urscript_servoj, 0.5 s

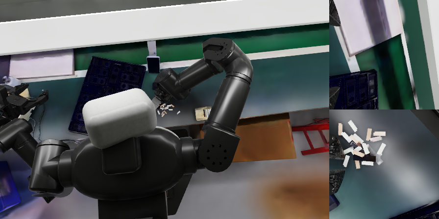R joints -98 -29 141 -122 -17 36 26, 305 -115 45, 4 9 -100, 68 73 9, 16. L joints 13 16 44 -131 -18 55 -80, 376 446 249, 74 -31 -60, -38 -92 1, 92. Camera 15 -100 1197, 20 -2 -98, -11 -99 0
servoj([-1.7131, -0.4992, 2.4594, -2.1334, -0.3036, 0.6303, 0.4550]) # right
rq_move(212) # right
servoj([0.2191, 0.2790, 0.7725, -2.2828, -0.3174, 0.9563, -1.3954]) # left
rq_move(0) # left

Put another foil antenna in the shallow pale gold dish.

servoj([-1.6738, -0.3564, 2.4049, -2.1455, -0.5183, 0.8062, 0.4098]) # right
rq_move(211) # right
